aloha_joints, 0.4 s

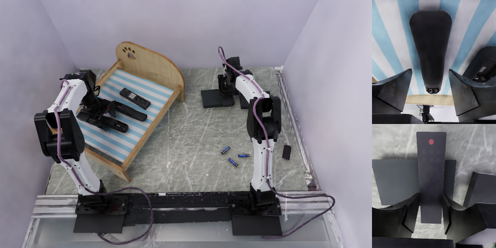R joints 9 132 108 -36 2 2, 531 -224 56, 51 5 -86, 11 -99 0, 41. L joints 8 108 88 -72 0 -60, 329 316 111, -1 0 -100, 92 -39 -1, 70. Camera -168 -15 958, 50 -1 -86, 1 -100 2
[0.132, 1.877, 1.535, -1.250, -0.008, -1.052, 0.81, 0.158, 2.302, 1.891, -0.634, 0.026, 0.033, 0.47]

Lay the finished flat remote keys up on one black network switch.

[0.131, 1.877, 1.530, -1.225, -0.003, -1.050, 0.34, 0.153, 2.315, 1.883, -0.618, 0.009, 0.015, 0.64]
